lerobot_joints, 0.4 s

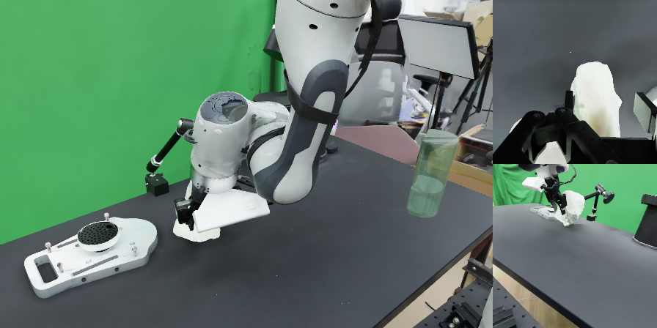R joints 34 22 -22 -134 -58 176 85, 553 157 92, 42 -10 -90, 22 98 -1, 59. Camera -80 487 596, 73 -51 -46, -57 -82 0
{"j1.pos": 34.3, "j2.pos": 22.1, "j3.pos": -21.6, "j4.pos": -134.0, "j5.pos": -58.0, "j6.pos": 175.8, "j7.pos": 84.7, "grip.pos": 70}

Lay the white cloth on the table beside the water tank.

{"j1.pos": 32.9, "j2.pos": 22.2, "j3.pos": -20.6, "j4.pos": -134.1, "j5.pos": -56.9, "j6.pos": 176.5, "j7.pos": 83.3, "grip.pos": 70}
